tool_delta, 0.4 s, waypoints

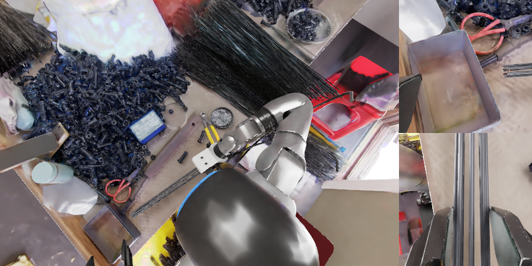R 9 640 57, -51 77 -39, -57 3 82, 25. L -229 531 -163, -36 58 73, 89 -2 45, 82. Camera 686, 0 96 27, 100 0 0

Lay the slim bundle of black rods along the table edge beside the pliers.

R498486507503499497475 L500500500
